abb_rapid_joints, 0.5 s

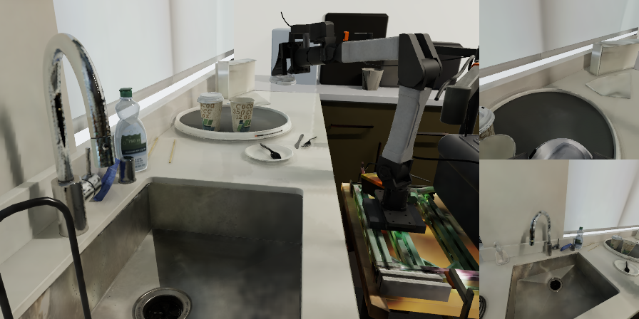R joints -45 85 76 -2 -3 0, 343 -332 223, 73 -66 -17, -67 -74 0, 73. Camera 280 972 403, 15 -92 -36, -99 -16 1
MoveAbsJ [-44.9,84.6,76.4,-1.8,-2.5,-0.5], vmax, fine, tool0;
g_MoveTo 72.9;

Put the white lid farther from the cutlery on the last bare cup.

MoveAbsJ [-40.7,81.0,68.4,1.8,-0.8,0.0], vmax, fine, tool0;
g_MoveTo 70.0;
